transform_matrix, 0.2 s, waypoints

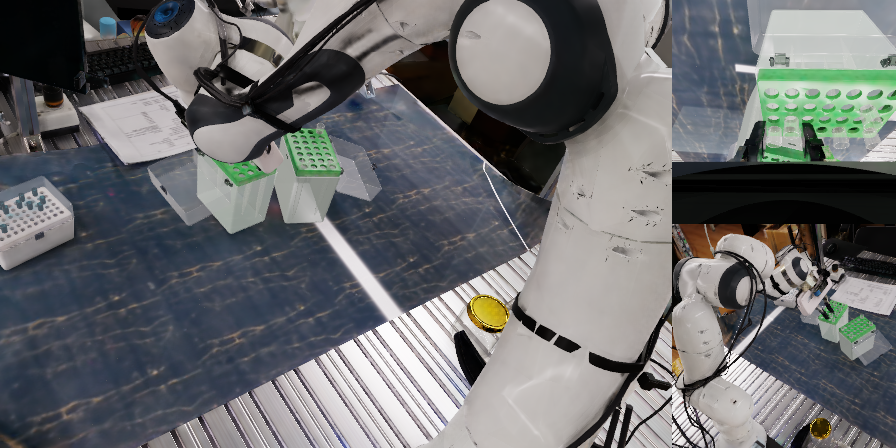R 573 13 158, 5 -52 -86, 99 12 -1, 30. Camera -51 442 774, 49 -53 -69, -55 -80 23
matrix: -0.111 0.993 0.052 0.573 0.848 0.121 -0.516 0.013 -0.518 -0.013 -0.855 0.158; gripper: 0.030

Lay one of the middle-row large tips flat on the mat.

matrix: -0.098 0.994 0.056 0.576 0.841 0.113 -0.530 0.013 -0.533 -0.005 -0.846 0.153; gripper: 0.026
